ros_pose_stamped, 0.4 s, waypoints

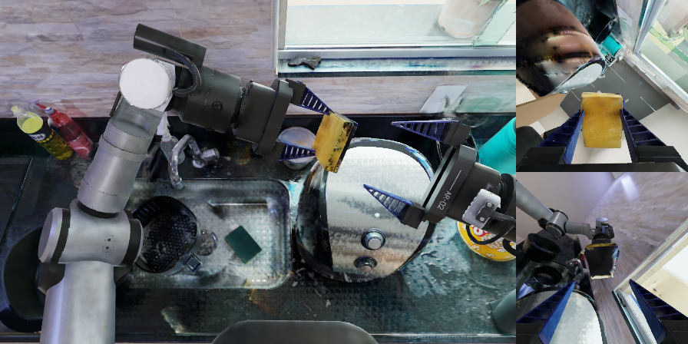R 385 -184 585, 37 93 8, 67 -32 67, 103. L 439 -98 572, -6 -92 -38, 67 -32 67, 64. Camera 139 -2 1027, 45 2 -89, 0 -100 -3
right_pose: {position: {x: 0.3845, y: -0.1840, z: 0.5848}, orientation: {x: -0.388, y: -0.557, z: -0.715, w: 0.165}}
right_gripper: {position: 0.1034}
left_pose: {position: {x: 0.4393, y: -0.0985, z: 0.5720}, orientation: {x: 0.783, y: 0.281, z: -0.222, w: 0.509}}
left_gripper: {position: 0.0644}

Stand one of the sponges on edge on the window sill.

right_pose: {position: {x: 0.4090, y: -0.1196, z: 0.5914}, orientation: {x: -0.389, y: -0.558, z: -0.715, w: 0.165}}
left_pose: {position: {x: 0.4398, y: -0.0992, z: 0.5715}, orientation: {x: 0.783, y: 0.281, z: -0.221, w: 0.509}}
left_gripper: {position: 0.0230}
